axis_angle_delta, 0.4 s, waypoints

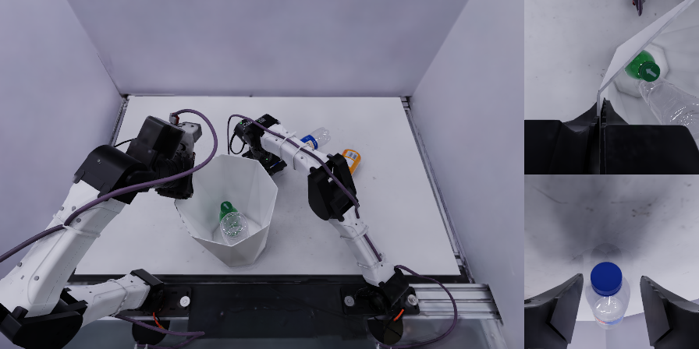R 432 -32 34, 18 -11 -98, 83 55 9, 63. L 211 180 255, 49 -21 -85, -24 -97 9, 3. Camera -110 10 854, 51 0 -86, 0 -100 0

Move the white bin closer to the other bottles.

right position: -0.2 -0.2 -1.2; rotation: -0.95 -0.07 -0.31 1.4
left position: -0.1 -0.1 -0.7; rotation: -0.53 -0.74 -0.41 0.5; gripper: 0.0
